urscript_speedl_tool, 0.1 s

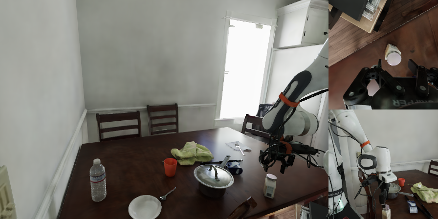R 540 445 697, 1 100 0, -99 1 14, 70. Camera 581, 1 22 98, 100 -3 0

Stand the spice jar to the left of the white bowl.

speedl(in_tool([0.000, 0.002, 0.048, 0.00, 0.00, 0.00]), a=5)
rq_move(55)
